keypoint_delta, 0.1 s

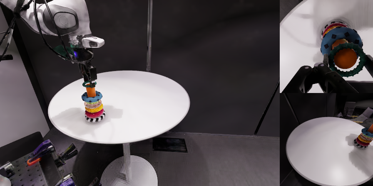R -235 283 610, 0 100 0, -65 -1 76, 65. Camera 482, 0 48 88, 100 0 0

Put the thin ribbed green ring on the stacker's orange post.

R500522499476499529527500468
